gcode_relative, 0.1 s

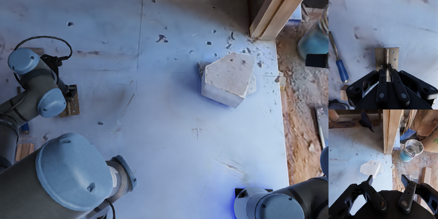R 370 -356 428, 50 3 -87, 2 -100 -2, 88. L 381 411 60, -1 0 -100, 22 -97 0, 12. Camera 74 16 973, 29 2 -96, 3 -100 -1

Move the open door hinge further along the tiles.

T2 G91 G1 X-0.4 Y5.0 Z-0.9 A0.0 B0.0 C0.0 S0.0
